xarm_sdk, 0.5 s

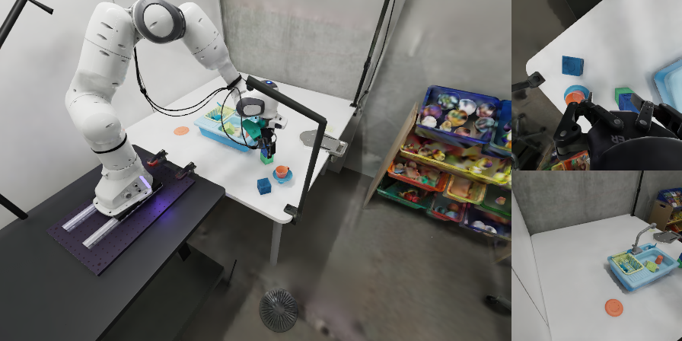R 472 -344 129, -3 1 -100, 56 83 -1, 87. Camera -265 -733 848, 60 36 -71, 51 -86 -1
arm.set_servo_cartesian([471.9, -343.8, 128.9, -179.7, -1.6, 145.9])
arm.set_gripper_position(844)

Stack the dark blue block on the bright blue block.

arm.set_servo_cartesian([398.2, -375.3, 127.1, -179.8, 0.0, 144.5])
arm.set_gripper_position(850)
